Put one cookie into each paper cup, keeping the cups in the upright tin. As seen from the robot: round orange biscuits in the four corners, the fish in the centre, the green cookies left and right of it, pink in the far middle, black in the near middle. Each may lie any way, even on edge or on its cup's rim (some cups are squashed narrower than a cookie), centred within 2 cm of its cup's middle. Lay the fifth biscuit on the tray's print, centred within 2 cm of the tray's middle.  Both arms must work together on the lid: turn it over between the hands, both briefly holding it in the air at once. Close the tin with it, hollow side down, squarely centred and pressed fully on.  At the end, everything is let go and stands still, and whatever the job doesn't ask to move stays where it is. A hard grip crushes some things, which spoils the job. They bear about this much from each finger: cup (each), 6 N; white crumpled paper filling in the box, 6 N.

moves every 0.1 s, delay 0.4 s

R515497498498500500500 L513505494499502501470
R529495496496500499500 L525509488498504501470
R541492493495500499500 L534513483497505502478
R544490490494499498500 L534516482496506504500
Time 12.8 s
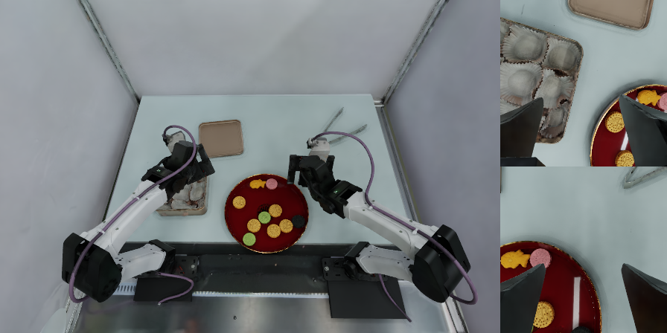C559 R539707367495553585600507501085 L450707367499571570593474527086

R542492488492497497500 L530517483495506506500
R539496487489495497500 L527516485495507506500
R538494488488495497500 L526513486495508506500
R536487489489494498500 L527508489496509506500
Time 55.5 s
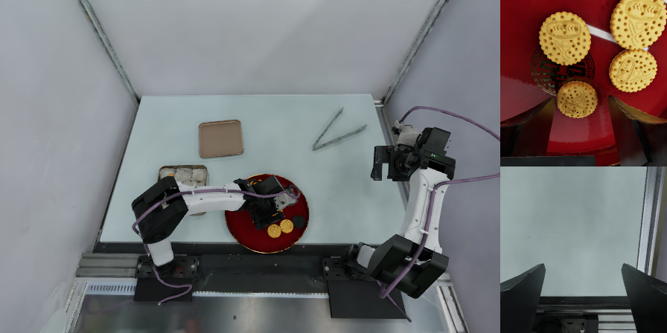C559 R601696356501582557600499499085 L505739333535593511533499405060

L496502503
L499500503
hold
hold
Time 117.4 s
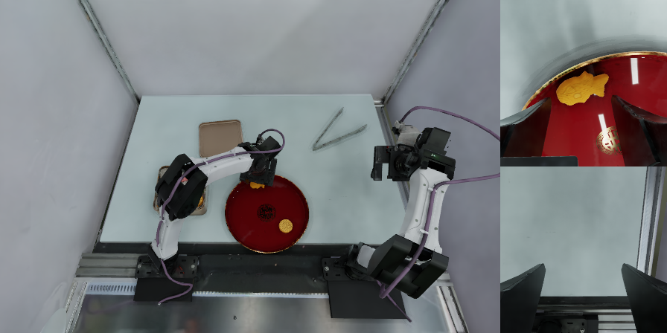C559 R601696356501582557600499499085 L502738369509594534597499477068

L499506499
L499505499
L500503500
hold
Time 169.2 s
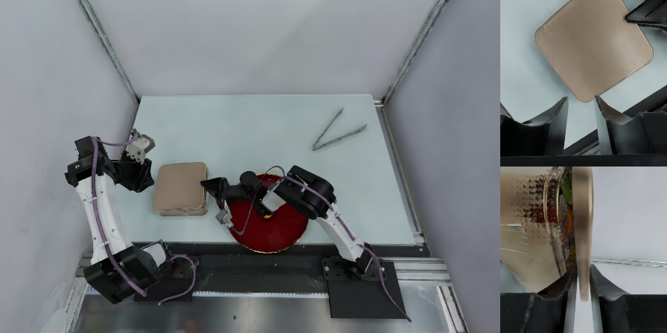C559 R449725360400508499492400498013 L417691350537576554583500444029

R501497502
R501497502
R501497502
R500497502
R500498502
R499498501
hold
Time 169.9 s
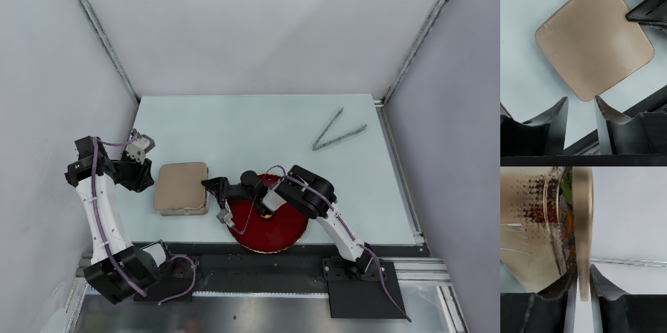C559 R449725360400509499491400498013 L417691350537576554583500444029

hold
hold
hold
hold
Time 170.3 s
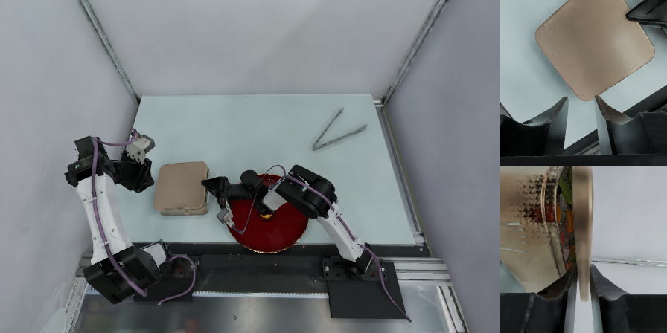C559 R449725361400509499491400499013 L417691350537576554583500444029

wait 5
R500498500
R500497500
R501497500
R502497500
R503497499
R504498499
R504498499
R504498499
R503499499
R503499499
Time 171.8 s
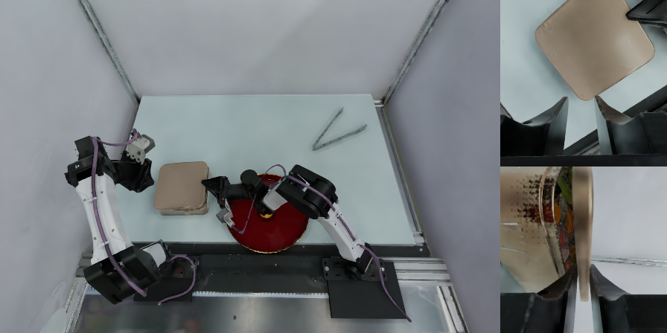C559 R449725361400509500491400499013 L417691350537576554583500444029

R503499499
R502499498
R501499498
hold
hold
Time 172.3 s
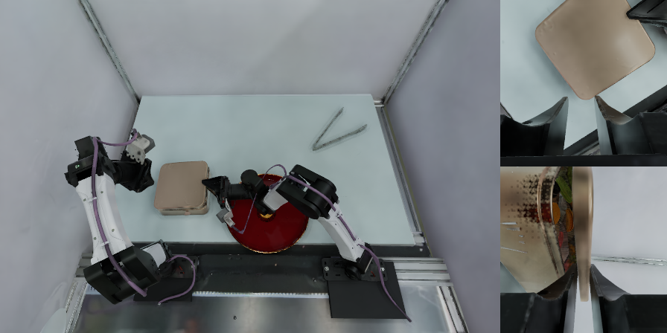C559 R450725361400509500491400499013 L417691350537576554583500444029

hold
hold
hold
R499499499500499500514 L508510507496497501500
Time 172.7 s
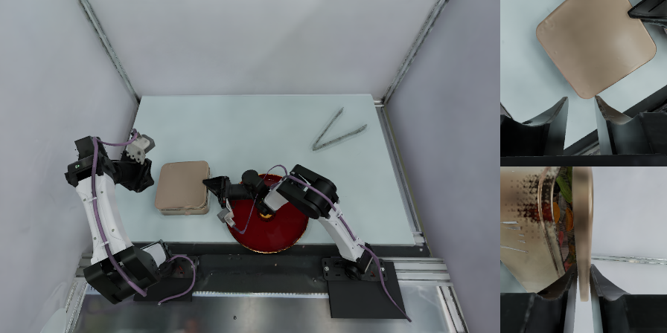C559 R450725361400509500491400499013 L417691350537576554583500444029

R499499499500499500505 L515521514492494503500
R499499499500499500505 L517524516491493504500
R502500499 L514526519489489506500
R506501499 L509526522489484508500
R512502499 L510528524487482509500
R518503499 L513530524486481509500
R526499498 L511530524486479510500
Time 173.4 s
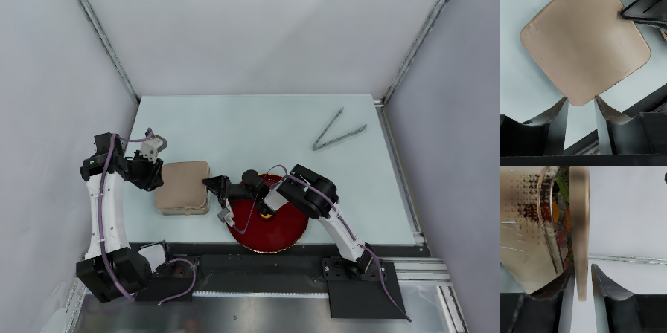C559 R450724361400509500491400498018 L424698353535581546582497443029

R532495498 L510529524487479510500
R534488497 L507531522489480510500
R532484496500498499500 L505531522491482510500
R523488495499498498500 L502523520496485508500
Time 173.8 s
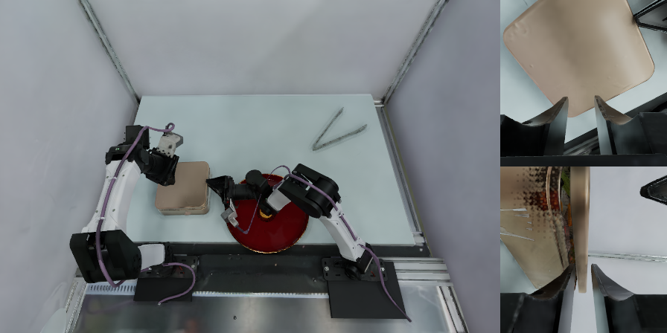C559 R455725362400510501490400499018 L430709358524591534588494453029

R521485494499498496500 L500520516500489506500
R521486494497499493500 L498518513504493503500
R522485495495500490500 L498518509505495502500
R521482496494500489500 L498521504503497502500
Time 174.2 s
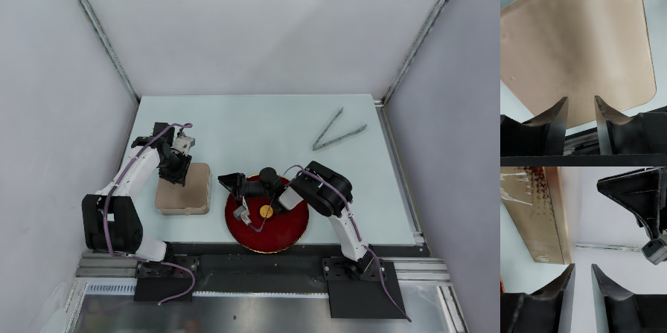C559 R467717363400507503493400496018 L434722362511597520594496467029

R513496496494499490500 L497516504502497502500
R507516494492499490500 L497514504502498502500
R502533495490498490500 L498514504502498502500
R500537495490498490500 L498513504
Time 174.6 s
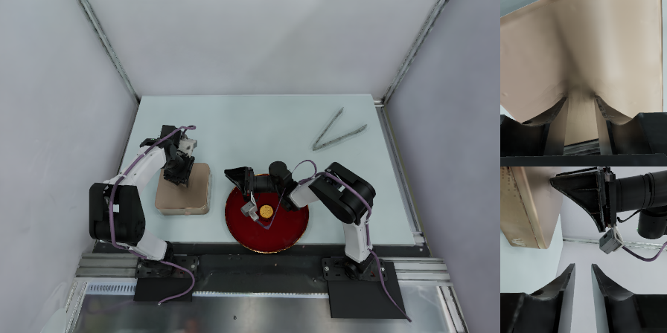C559 R473702363400507505493401491018 L434727363510597522595497470029

R499532495491498492500 L498513504
R499530496492498493500 L498513504
R499527496493499494500 L498500504
R499522497494499495500 L498486505
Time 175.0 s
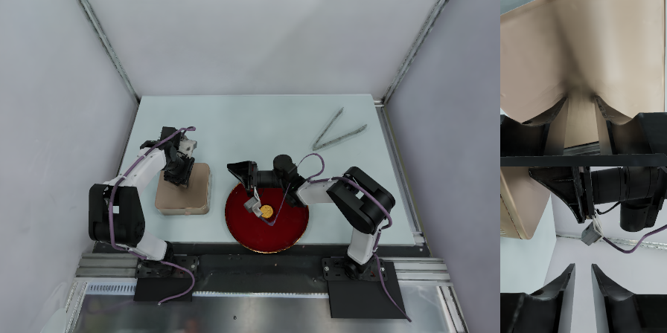C559 R475701362401509505490401492018 L434727363510597523596497471029

R500513497496499497500 L496472503503501501500
R500504499 L494457502506503499500
R499499499 L493454499507504499500
R499498499 L487452489511507497500
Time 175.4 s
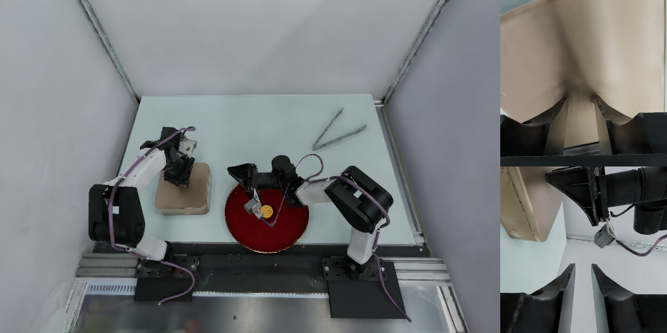C559 R475708362401515504485401498018 L434727363510597523596497471029

R499498499 L481454482514510495500
R500498501 L484467483511509495500
R500498501 L483474479512511495500
R500498501 L485482475511514494500
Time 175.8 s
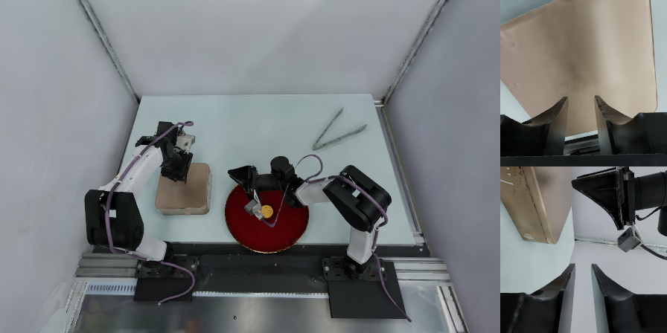C559 R475709361401516503484401499018 L433717364511595528595499469029

R499498500 L482481472513516493500
R499498500 L483474474515516493500
R499498500 L492475481514516494500
R500498501 L500478486510515494500
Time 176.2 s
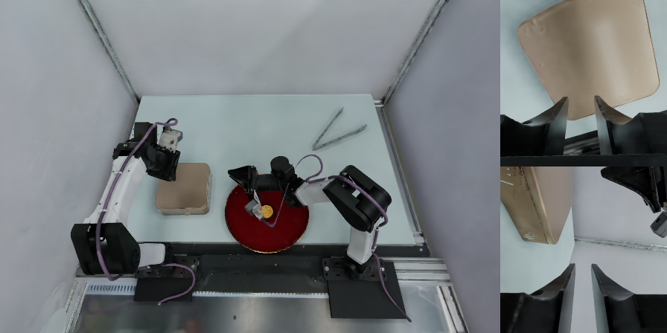C559 R475709361401516503484401499018 L425707358518589541593499463029

R500498501 L505481491507514495500
R500498501 L505479494506511495500
L504476497507509496500
L504477498507507497500
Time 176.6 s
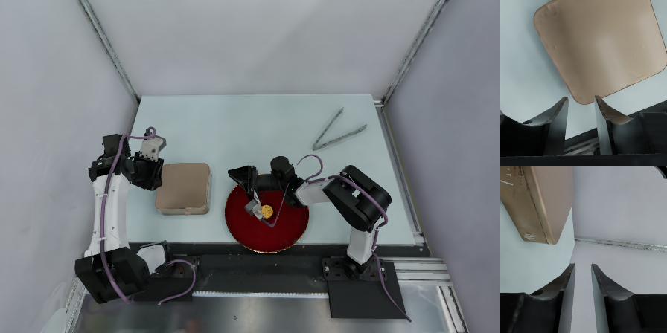C559 R475709361401516503484401499018 L419701352526583550589499454029

L504479498506506497500
L504481498506506497500
L503480498506505497500
L502480498506505497500
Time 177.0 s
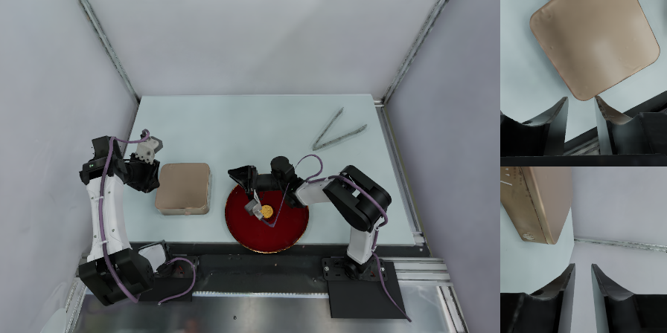C559 R475709361401516503484401499018 L419697351531580551586499449029

L503483498505504497500
L504486499504503498500
L505490500503503498500
L505491500503503498500
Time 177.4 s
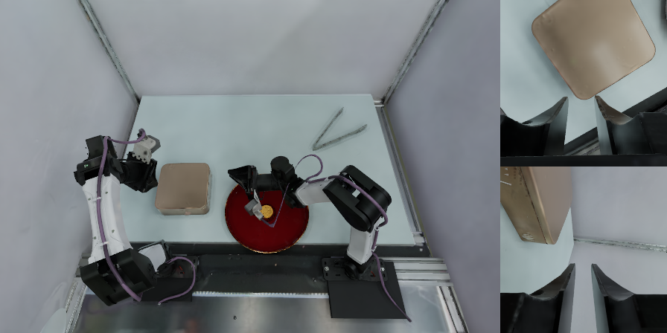C559 R475709361401516503484401499018 L418695350533579552585499447029

L504490500503503498500
L504490501503502498500
L503492501503501499500
L502495500
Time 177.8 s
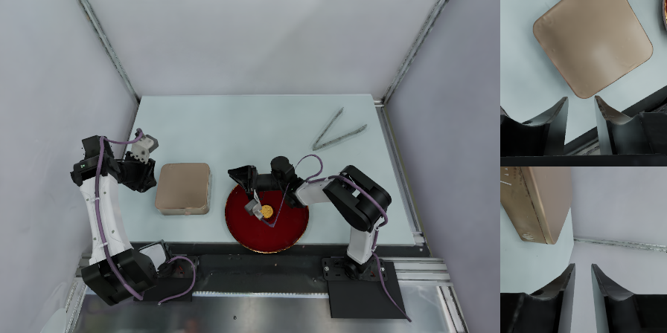C559 R475709361401516503484401499018 L418694350534578552584499446029

L501498499
hold
hold
hold
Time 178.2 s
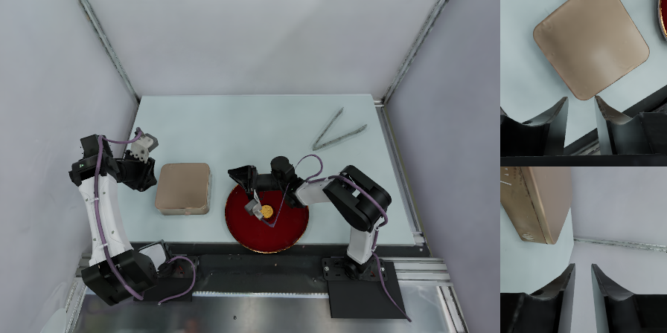C559 R475709361401516503484401499018 L419692350536577553583499445029

hold
hold
hold
hold
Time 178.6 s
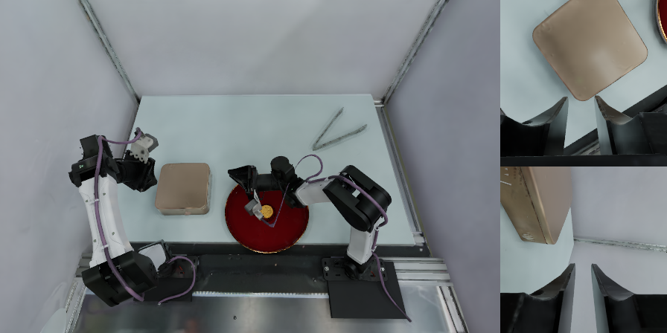C559 R475709361401516503484401499018 L419691350536576554583500445029

hold
hold
hold
hold
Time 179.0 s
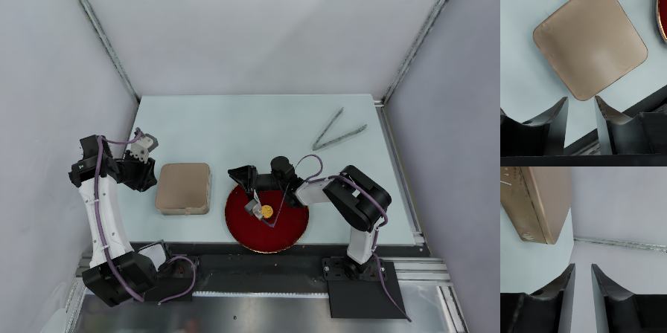C559 R475709361401516503484401499018 L419691350536576554583500445029

hold
hold
hold
hold
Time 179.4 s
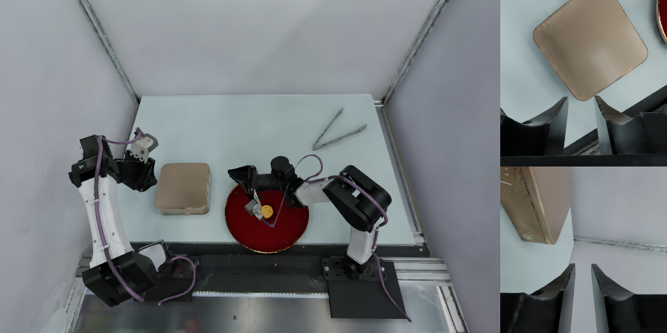C559 R475709361401516503484401499018 L419691350536576554583500445029

hold
hold
hold
hold
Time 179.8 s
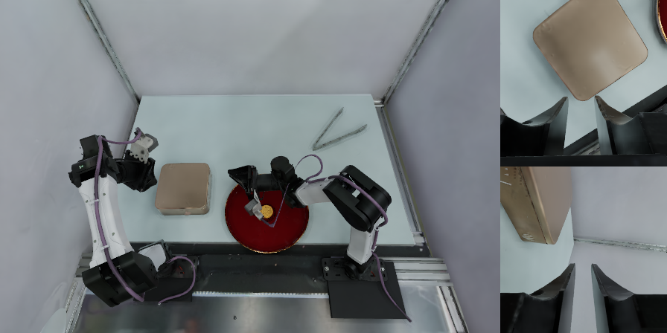C559 R475709361401516503484401499018 L419691350536576554583500445029

done
